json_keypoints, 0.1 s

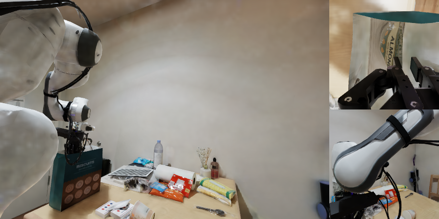R 474 448 210, -2 9 -100, -4 100 9, 22. Camera -32 -297 450, 92 38 8, 38 -93 3
{"arm": {"points": [475.6, 437.1, 329.3, 474.4, 426.8, 208.0, 472.9, 468.5, 211.6]}}

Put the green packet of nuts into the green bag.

{"arm": {"points": [470.6, 429.6, 328.3, 470.4, 419.3, 206.9, 469.0, 461.3, 210.7]}}
